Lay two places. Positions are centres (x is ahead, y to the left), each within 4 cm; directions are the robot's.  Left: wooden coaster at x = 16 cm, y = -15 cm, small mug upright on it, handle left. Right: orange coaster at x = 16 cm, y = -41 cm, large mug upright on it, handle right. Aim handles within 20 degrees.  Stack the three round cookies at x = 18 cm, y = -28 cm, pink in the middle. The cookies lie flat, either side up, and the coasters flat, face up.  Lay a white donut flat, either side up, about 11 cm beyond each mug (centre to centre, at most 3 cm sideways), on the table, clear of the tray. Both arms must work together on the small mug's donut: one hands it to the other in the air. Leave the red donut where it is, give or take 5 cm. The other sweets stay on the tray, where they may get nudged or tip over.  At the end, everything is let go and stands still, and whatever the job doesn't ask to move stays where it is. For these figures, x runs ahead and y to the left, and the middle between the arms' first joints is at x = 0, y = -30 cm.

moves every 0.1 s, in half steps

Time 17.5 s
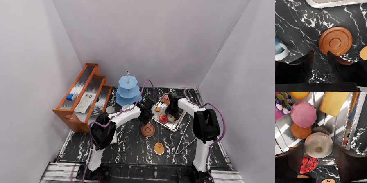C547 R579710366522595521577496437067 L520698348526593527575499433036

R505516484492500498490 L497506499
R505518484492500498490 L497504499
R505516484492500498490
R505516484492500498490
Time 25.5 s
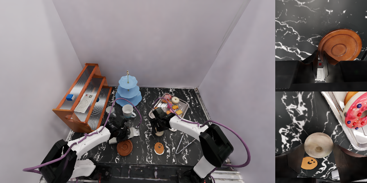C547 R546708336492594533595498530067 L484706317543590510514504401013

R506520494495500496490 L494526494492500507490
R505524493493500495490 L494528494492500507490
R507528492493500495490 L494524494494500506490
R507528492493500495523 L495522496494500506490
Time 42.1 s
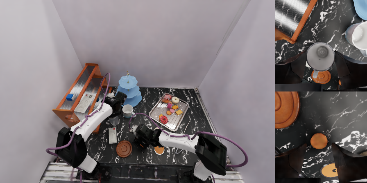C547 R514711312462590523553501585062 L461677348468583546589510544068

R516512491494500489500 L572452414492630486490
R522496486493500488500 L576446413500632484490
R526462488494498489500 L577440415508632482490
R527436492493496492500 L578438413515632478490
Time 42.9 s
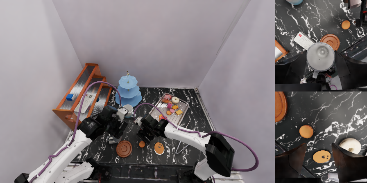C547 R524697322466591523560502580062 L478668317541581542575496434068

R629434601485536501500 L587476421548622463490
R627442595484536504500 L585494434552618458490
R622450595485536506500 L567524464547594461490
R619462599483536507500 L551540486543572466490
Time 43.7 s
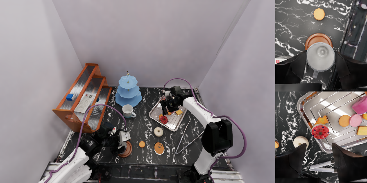C547 R564684364473590533591512541062 L484689303571568518526499403068

R612508606491534514500 L528486522519510481490
R607518610493530513500 L526484518517508484490
R583548587497518511500 L525474516517508484490
R561570563498510508500 L522472515515508485490
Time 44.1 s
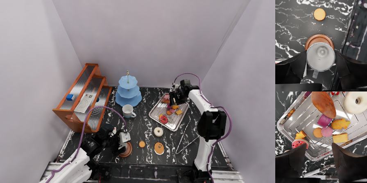C547 R581688383476589538596515525062 L485691303572567519525500403068

R527574517492502507500 L519472515513508486490
R504564500494498506500 L518472513513508486490
R497544490494496506500 L520472512513508486490
R497530486496496505500 L520470512513508486490
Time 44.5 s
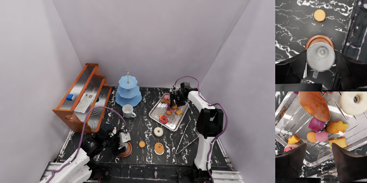C547 R583696385476590536596516523062 L485691304573566519524501403068

R497518490497496504500 L517472511511506487490
R497514490497496504500 L515474510510506490490
R498512488496496505500 L509480509508504493490
R498512488496496505500 L506486506504502495490
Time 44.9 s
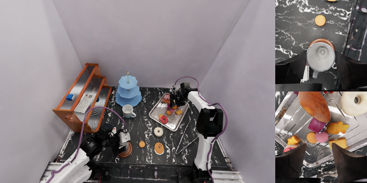C547 R583697385476590536596517523062 L487689305576562519521504402068

R499512489496496505500 L502490504
R500508491 L502492504
R503504496 L501494502
R504502498 L501494502
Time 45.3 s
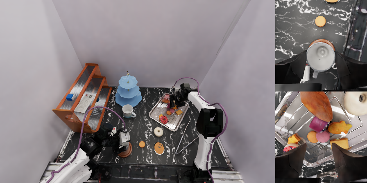C547 R583698384473590535595519525062 L487689305577561519521504402068

R504502498 L501494502
L501494502
L501494502
L501494502
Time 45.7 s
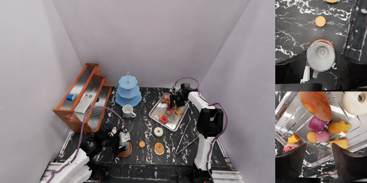C547 R583698384473590535595519525062 L487688305577561519521504402068

L501496502
hold
hold
hold
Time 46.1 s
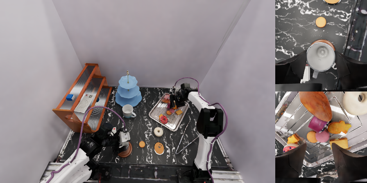C547 R583698384473590535595519525062 L488688305577561520521504402068

hold
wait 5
R501512506504506498500 L497508499497500504490
R502526512506510499500 L497516499494500506490
R503544510506512499500 L497522499490500507490
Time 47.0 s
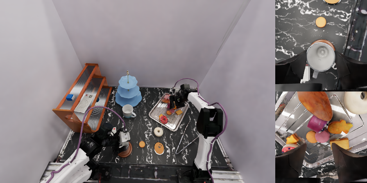C547 R583701383473590534595519524062 L488688305577561519521504402068

R502550508506514499500 L497524499489500508490
R501544511506512499500 L497524499489500508490
R501536515508508498500 L497520499492500507490
R501528518508506498500 L497516499494500506490
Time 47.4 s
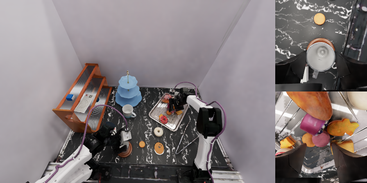C547 R583708382474590534596520521062 L488691305575565516521499402068

R501528515507506496500 L496516497494500506490
R501534506501506497500 L496516497494500506524
R502534504 L496514497496500505524
R500524504 L496512497496500505523
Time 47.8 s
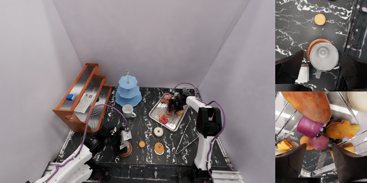C547 R583710382474590535596519521062 L488691306575564516521500402090

R500524504 L494514494496500505500
R500524504 L493516492494500506500
R500524504 L492516493494500506500
R500524504 L489508488492500507500
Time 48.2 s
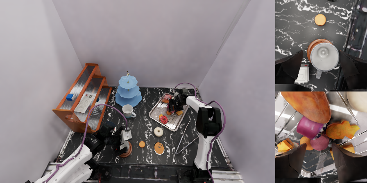C547 R583710382474590535596519521062 L488691306575565516521499402091

R502524504 L486496483489500508500
R501524502501504497460 L485472481491500509500
R501524502501504497460 L484456483491502509500
R500522500499504498460 L480444509498504517500
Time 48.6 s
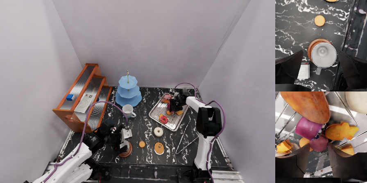C547 R583711383475590537596519520043 L488685306574566515521499402091

R499520498496504497460 L476442531502506524500
R500520496496502497460 L473458576505514543500
R500520496496502497460 L469482607503518560500
R500520496 L466504623496526568500
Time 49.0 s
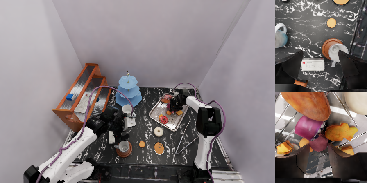C547 R583711383475589537596519520043 L489674322564576515516506401091

R499520494 L465512624491530568500
R501520493 L462510614486534562460
R501520493 L464502606481534553460
R503520494 L470508600480530543466
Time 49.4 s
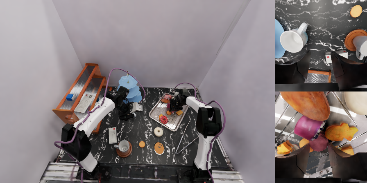C547 R583711383475589537596519520043 L490673348544589507501507400051

R503520494 L475518593480526534492
R503520494 L479536570483518523495
R502520495 L484548554488510516500
R501520493 L478556510486506512500
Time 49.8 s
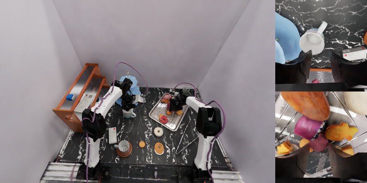C547 R583711383475589537596519520043 L490678365537593502494505400045

R501520493 L476552486485502510500
R503520494 L480534476489502508500
R503520494 L482528476490502507500
R503520494 L483518477492502507500
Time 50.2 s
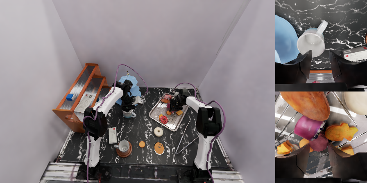C547 R583711383475589537596519520043 L489682366536593500493503400045

R501520493 L484512479492502507500
R501520493 L483510477492500507500
R501520493 L483510477492500507500
R503520494 L483508477491500505500
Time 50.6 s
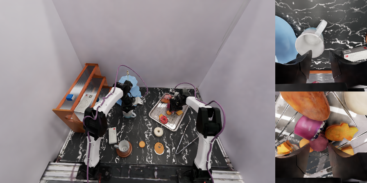C547 R583711383475589537596519520043 L489684365535594499493501400045

R503520494 L488500482495500503500
R503520494 L491494487
R501520493 L494492489
R501520493 L496490493
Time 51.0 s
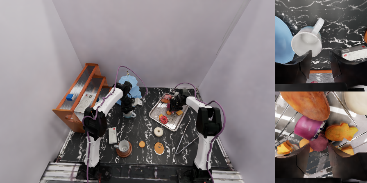C547 R583711383475589537596519520043 L488684363534594497493499400045

R501520493 L498492496
R503520494 L500496500
R503520494
R502520492
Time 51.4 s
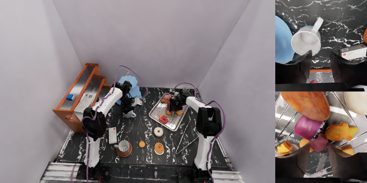C547 R583711383475589537596519520043 L487683363534594497493499400045

R501520493
R501520493
R501504481490500499490 L505518509504500498500
R503488471486502499490 L509534516505500497500
R497442465485500497490 L509554513505500497500
R492396459486498496490 L509560513507500496500
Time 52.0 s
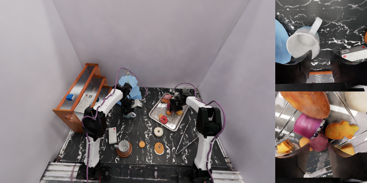C547 R584710381476591534596519518043 L487689362533594495493497400045

R468362449497488495490 L509554513507502496500
R442334452513478495490 L509542516507500496500
R405338429524464494490 L509528516509500495500
R382352412531456495490 L507526510505500497500
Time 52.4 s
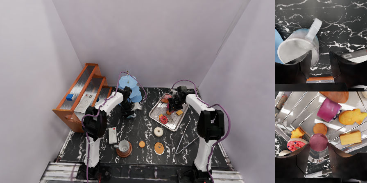C547 R575697373475592531595516526043 L487696361533594495493497400045

R372390385527452495490 L506520506
R375420381524454494490 L506508511
R378440391527456495490 L507502512505500497500
R378448396529456498490 L506502511
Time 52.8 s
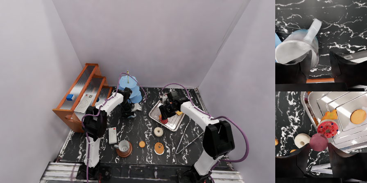C547 R555692351471592528586512550043 L487698361533594495493497400045

R376452401530456502490 L507502508504500498460
R373456403532458505490 L507502508504500498460
R371466404533460510490 L506502506504500498469
R369474405532462512490 L504504503502500499494
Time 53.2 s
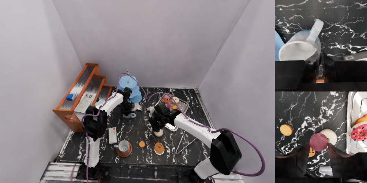C547 R536693331466590526569506572043 L487698362533594496493498400007

R374482409528466514490 L504504503502500499494
R376486417527470517490 L504504503502500499494
R396494438524480519490 L504502503
R414500454519490519490 L504502503
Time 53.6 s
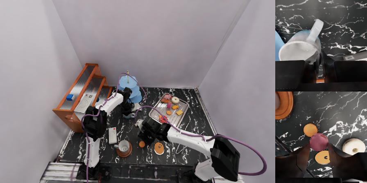C547 R520700314460589524553501585043 L487698362533594496493499400007

R438506479514498517490 L502502504
R454512495510502515490 L502502504
R469514505508502511490 L502502504
R477510508507502510490 L502502504
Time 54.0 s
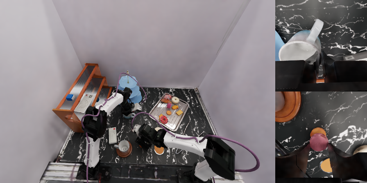C547 R516707311459588524552501585043 L487698362533594496493499400007

R480498509507502510490 L502502504
R481492506507500510490 L502502504
R481482508506500511490 L502502504
R481478508506500511490
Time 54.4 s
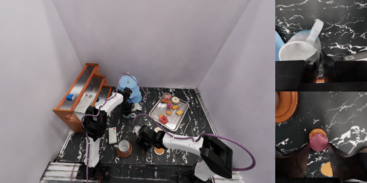C547 R516710311459588525552500585043 L487698362533594496493499400007

R481474508505500509490
R483474507505500509490
R483474507505500509490
R483474507505500509490
R485474506504500507490
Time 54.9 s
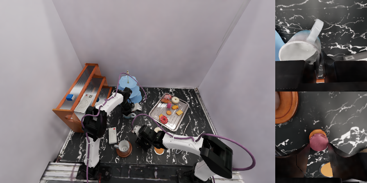C547 R516710311459587525553500585043 L487698362534594496493499400007

R485476506504500507490
R485476506504500507490
R485476506504500507490
R487476505506500506490
R489480506505500504490
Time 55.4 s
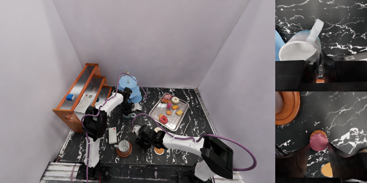C547 R515708311457586526553501585043 L487698362534594497493499400007

R493486504
R497496504
R503504501
R506506499
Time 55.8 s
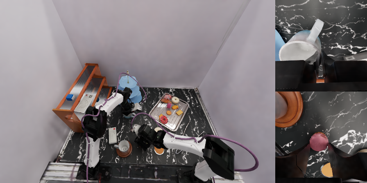C547 R514706312455585527553500585043 L487698362534594497493499400007

R506506499
R505506497
R505508497
R505506497
R505506497
R505506497
R504506498
R504506498
R504506498
R504512498
R505518497496500497490
R507522496495500496490
R509526495494500494490
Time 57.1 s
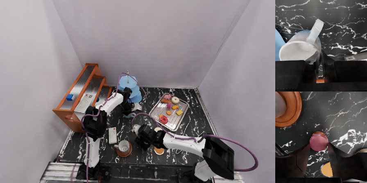C547 R514707312456586527553500585043 L487698363534594497493500400007

R509528495494500494490
R509528495494500494490
R509526495494500494490
R509524495494500494490
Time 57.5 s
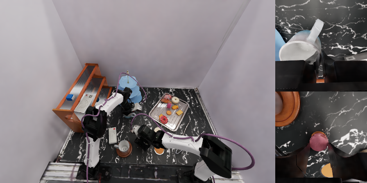C547 R515709311458587526553500585043 L487698363534594497493500400007

R509520495495500496522
R507516496496500497522
R507514496496500497521
R507514496
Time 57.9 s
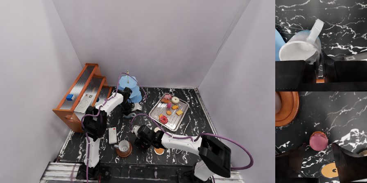C547 R515710311459587526553500585064 L487698363534594497493500400007

R507514496
R504512495
R504510495
R510498490497498495500
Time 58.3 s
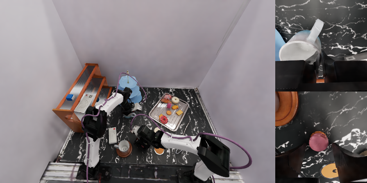C547 R515711311460588525553500585064 L487698363534594497493500400007

R517486489496498493500
R520464487495498491500
R519438490496496493500
R525402516499500498500
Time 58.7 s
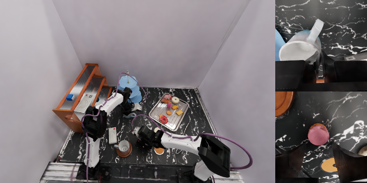C547 R519710309466592521553500585064 L487698363534594497493500400007

R530372543503502505500
R558374582503514505500
R586392608504526503500
R604422617501534497500
